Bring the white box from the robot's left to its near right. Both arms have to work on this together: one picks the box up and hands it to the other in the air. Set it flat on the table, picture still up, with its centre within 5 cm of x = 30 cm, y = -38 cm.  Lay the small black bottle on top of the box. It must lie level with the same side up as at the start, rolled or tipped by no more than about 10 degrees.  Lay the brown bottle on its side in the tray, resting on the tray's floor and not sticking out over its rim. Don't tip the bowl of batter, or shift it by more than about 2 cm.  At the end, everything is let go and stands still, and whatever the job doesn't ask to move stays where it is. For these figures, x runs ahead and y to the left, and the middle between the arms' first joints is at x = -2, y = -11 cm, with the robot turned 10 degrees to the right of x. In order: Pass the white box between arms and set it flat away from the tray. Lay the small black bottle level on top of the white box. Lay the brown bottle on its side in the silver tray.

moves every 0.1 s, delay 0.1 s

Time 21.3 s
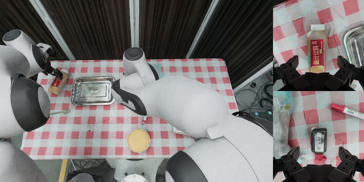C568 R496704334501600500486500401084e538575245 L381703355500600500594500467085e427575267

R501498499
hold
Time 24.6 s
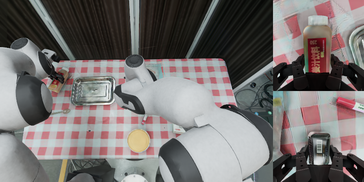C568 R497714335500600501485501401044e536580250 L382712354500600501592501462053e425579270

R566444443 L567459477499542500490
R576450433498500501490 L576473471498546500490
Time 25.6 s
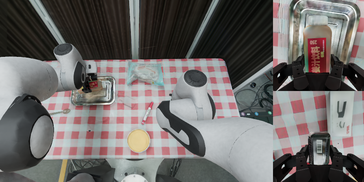C568 R551694299502600499482499402044e555556211 L433709340501600500510500401053e436567256

R553507443 L498515501500507502490
R534511457 L494516504500504502490
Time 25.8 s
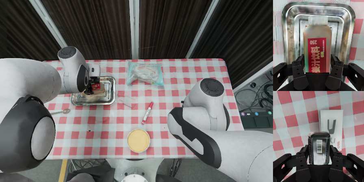C568 R558695294501600499481499402044e557555207 L434710339501600500507500400053e436567256

R519513468 L494517505500503502490
R507512479 L495516505
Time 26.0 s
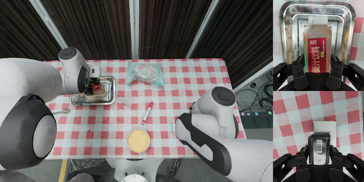C568 R565698288500600499480499402044e558555205 L434712339501600500506500400053e436568257

R501512485 L495514506
R500513489 L496511506
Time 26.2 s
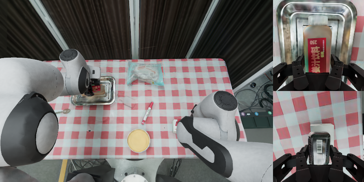C568 R565699287500600500480500402044e558555205 L434714339501600499506499400053e437568258

R500515490 L496509507
R500515490 L497507507
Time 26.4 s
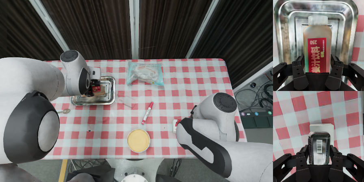C568 R565700286500600500481500402044e558555206 L434715339501600499506499400053e437569259

R500514490 L497505508
R500511491 L497504508
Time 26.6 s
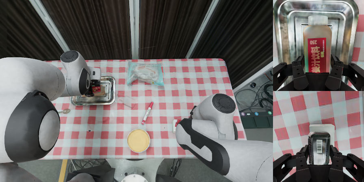C568 R565702286501600500481500402044e558555208 L434715339500600499506499400053e437569259

R500508491 L497504507
R499505491 L497504507
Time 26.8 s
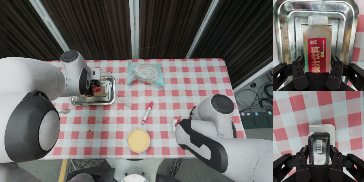C568 R565703286501600500481500402044e558556209 L434715339500600499506499400053e437569259

R499503492 L497504507
R499502492 L497504507
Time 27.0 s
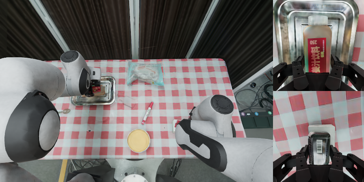C568 R565704286501600500481500402044e558556210 L434715339500600500505500400053e437569260

R499502492 L497504506
R499502492 L497504504
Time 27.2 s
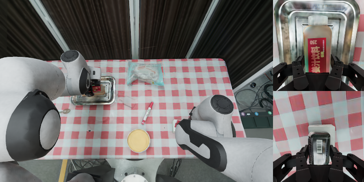C568 R565704286501600500481500402044e558556210 L434715340500600500505500400053e437570260

R499501492 L497504502
R499501493 L498503500
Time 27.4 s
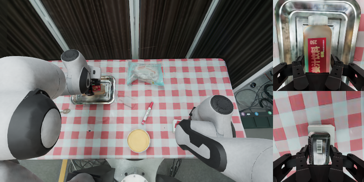C568 R565704286501600500483500402044e558556210 L433716341500600500504500400053e437570261

R499500494 L498503498
R500500495 L498503498
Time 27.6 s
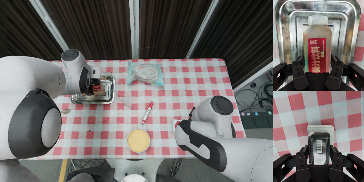C568 R565705285501600500483500401044e558556210 L433716341500600500504500400053e437570261

R500499495 L498503498
R500499496 L498503498
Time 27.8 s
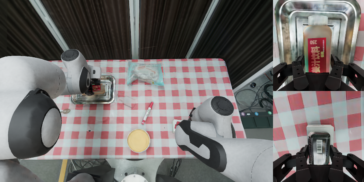C568 R565705285500600500483500401044e558556210 L433716341500600500504500400053e437570261

R500498497 L498503498
R500498497 L498503498
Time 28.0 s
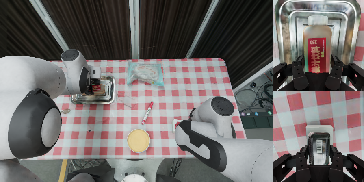C568 R565705285500600500483500401044e558556210 L433716341500600500504500400053e437570261

R499498498 L498503498
L498503498
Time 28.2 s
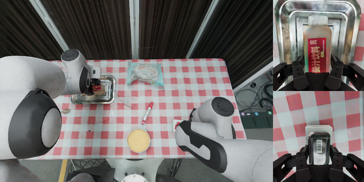C568 R565705284500600500483500401044e558556209 L433716341500600500504500400053e437570261

L498503498
L498503498
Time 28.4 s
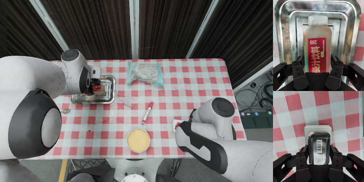C568 R565705284500600500483500402044e558556209 L433716341500600500504500400053e437570261

R499499502 L498503498
R500499502 L498503498
R500499502 L498503498
R500499502 L498503498
R500499502 L498503498
R500499502500500500529 L499501498500500500529
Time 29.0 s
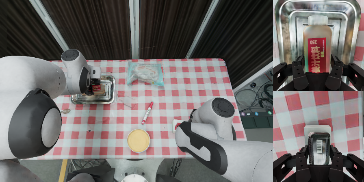C568 R565705283500600500483500401044e558556209 L433716341500600500504500400053e437570261

R500499502500500500529 L500499499500500500529
R500499502500500500529 L500499499500500500529
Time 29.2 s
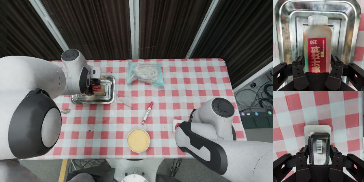C568 R565705283500600500483500401047e558556209 L433716341500600500504500400056e437570261

R500498502500500500522 L500498500500500500522
R500494502500500500509 L502491501500500500510
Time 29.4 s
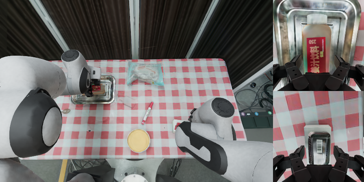C568 R565704284500600500483500401072e558556209 L433717340500600499504499400082e437571262

R500490502 L503484502
R500477501 L503469502
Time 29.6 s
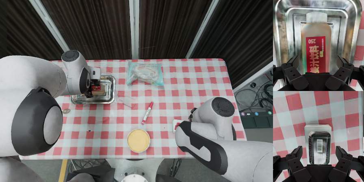C568 R565704284500600499483499401072e558556208 L432717341499600499504499400082e437571262

R501466501 L504456500
R501456500 L505443498
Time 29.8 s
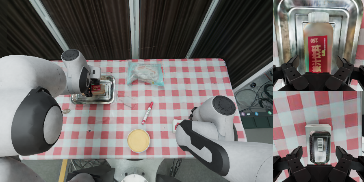C568 R565700284499600498483498401072e558555204 L432716342499600499503499400082e437570261

R501451500 L506434495
R502458499 L507438493
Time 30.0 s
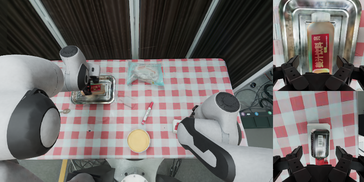C568 R565695284499600498483498401072e558555199 L432712343499600499502499400082e436569259

R502469498 L508448490
R503484498 L508463489
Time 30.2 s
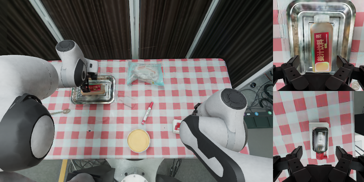C568 R564688285499600499483499401072e558554192 L431704344499600499502499400082e436566255

R503496498 L508476488500497499500
R504503498 L509484487500497499500
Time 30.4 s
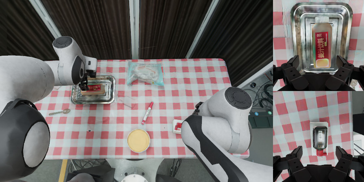C568 R564684285498600500483500401072e558554188 L431700344499600500502500400082e435565253

R504506498 L509486487500497499500
R504506498 L509486487500497499500
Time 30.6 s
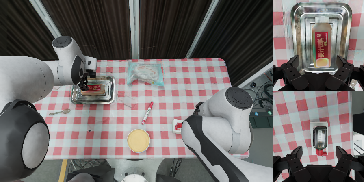C568 R564684285498600500483500401072e558554188 L431700344499600500502500400082e435565252

R504506498 L509486488500497499500
R503505498 L508485489
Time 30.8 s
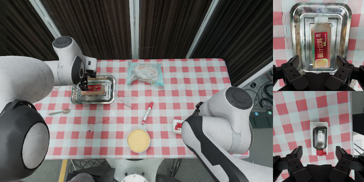C568 R564684284498600500483500401072e558554188 L432700343499600499503499400082e435564252

R503505499 L506485492
R502504501 L503487496
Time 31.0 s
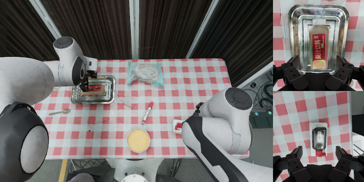C568 R565685284499600500484500401072e558554188 L433699342500600499504499400082e435564251

R501503502 L500492498
R500502503 L499497500
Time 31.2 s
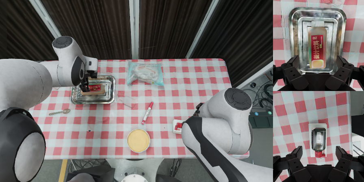C568 R565685283500600499483499401072e558554188 L434697341500600499504499400082e435563248

R500501503 L499502501
R500501503 L500504502
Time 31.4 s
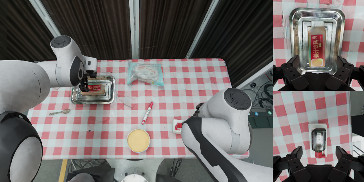C568 R565686283500600499483499401072e558554188 L433696340500600500504500400082e435562247

R500500502 L500504503
L500504504
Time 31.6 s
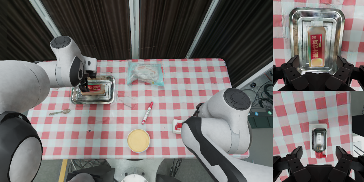C568 R565686284500600500483500401072e558554189 L433696340500600500504500400082e435562247

L500504504
L500504504
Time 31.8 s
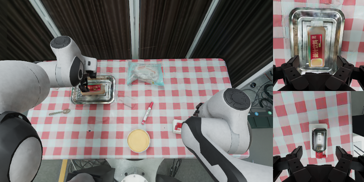C568 R565686284500600500483500401072e558554189 L433696340500600500504500400082e435562247

L500504504
L500504504
L500503504
L500502505
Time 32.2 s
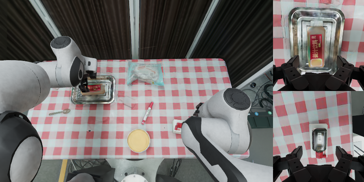C568 R565686284500600500483500401072e558554189 L433696340500600499504499400082e435562247

L500501505
L501500504
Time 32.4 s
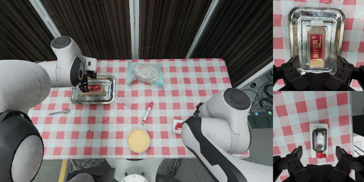C568 R565686284500600500483500401072e558554189 L433697341500600499504499400082e435562248

L501500502
hold
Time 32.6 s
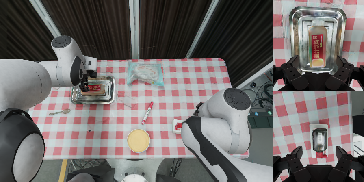C568 R565686284500600500483500401072e558554189 L433697341500600499504499400082e435562248

hold
hold
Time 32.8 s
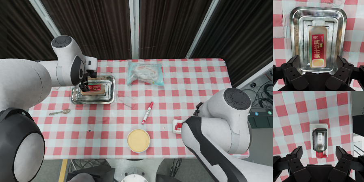C568 R565686284500600500483500401072e558554189 L433697341500600499504499400082e435563248

hold
hold
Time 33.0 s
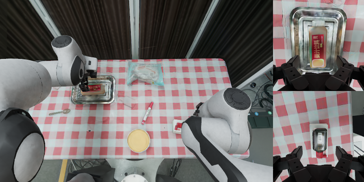C568 R565686284500600500483500401072e558554189 L433697341500600499504499400082e435563248

hold
hold
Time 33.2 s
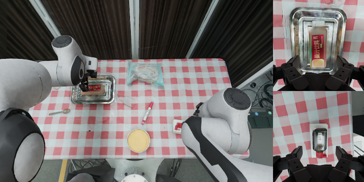C568 R565686284500600500483500401072e558554189 L433697341500600499504499400082e435563248

hold
hold
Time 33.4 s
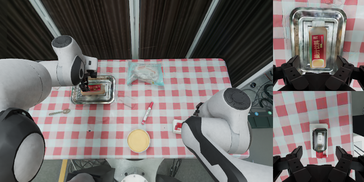C568 R565686284500600500483500401072e558554189 L433697341500600499504499400082e435563248

hold
hold
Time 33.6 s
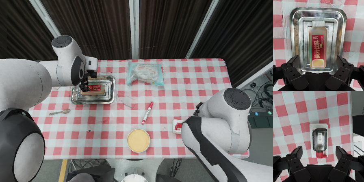C568 R565686284500600500483500401072e558554189 L433697341500600499504499400082e435563248

hold
hold
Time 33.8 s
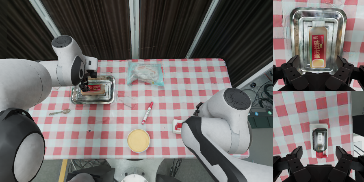C568 R565686284500600500483500401072e558554189 L433697341500600500504500400082e435563248

done
